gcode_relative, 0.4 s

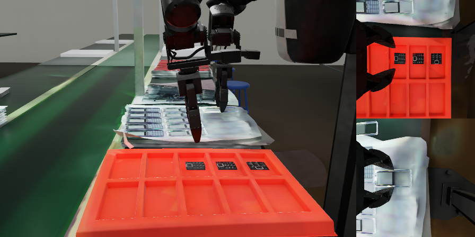R 243 -150 62, 0 0 -100, -9 100 0, 53. L 351 248 97, -15 -1 -99, -6 100 -1, 61. Camera 393 1088 397, 0 -96 -29, -100 -1 1

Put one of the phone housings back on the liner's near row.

T1 G91 G1 X0.2 Y-0.4 Z-16.1 A0.0 B0.0 C0.0 S40.2
T2 G91 G1 X0.0 Y0.0 Z0.0 A0.0 B0.0 C0.0 S62.3
